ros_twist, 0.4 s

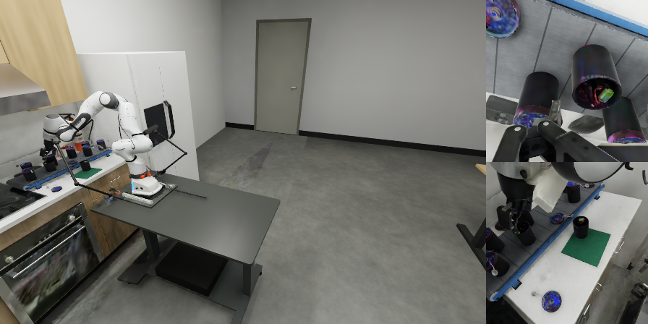R 626 201 347, 40 14 -90, -34 94 -1, 83. Camera -1264 1089 1081, 33 -83 -45, -93 -37 0

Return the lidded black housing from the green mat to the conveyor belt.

twist: {linear: {x: 0.046, y: 0.016, z: -0.104}, angular: {x: 0.00, y: 0.00, z: 0.00}}
gripper: {position: 0.083}
